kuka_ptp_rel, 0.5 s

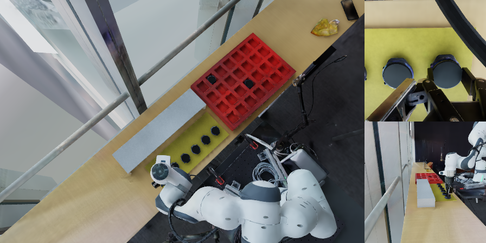R joints 67 38 -30 -116 32 147 15, 474 348 40, -1 0 -100, -1 100 0, 43. Camera 341 362 1466, 20 -19 -96, -67 -74 1

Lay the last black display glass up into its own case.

PTP_REL {A1 -0.22, A2 0.41, A3 0.29, A4 0.02, A5 0.34, A6 0.38, A7 -0.27}
GRIP(3.0)
